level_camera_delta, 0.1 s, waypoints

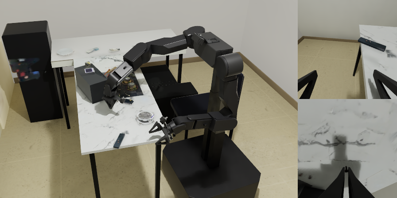R -250 1158 1600, -7 100 0, -51 -4 -86, 6. L 28 1138 1280, -88 35 -31, -34 -2 94, 99. Camera 1213, 0 56 83, 100 0 0

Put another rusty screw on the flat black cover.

R509490455486526497494 L501501498
